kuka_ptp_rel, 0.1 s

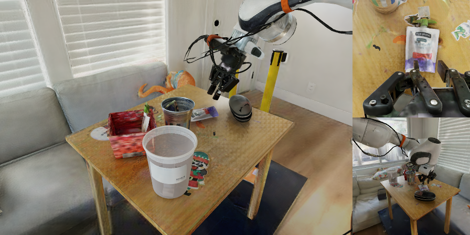R joints -21 8 7 -109 26 125 96, 637 -88 87, 27 33 -90, 83 -56 4, 38. Camera 328 590 435, 49 -70 -52, -82 -57 0

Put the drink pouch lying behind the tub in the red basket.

PTP_REL {A1 -0.07, A2 0.06, A3 -0.06, A4 -0.15, A5 0.32, A6 0.10, A7 0.15}
GRIP(38.3)
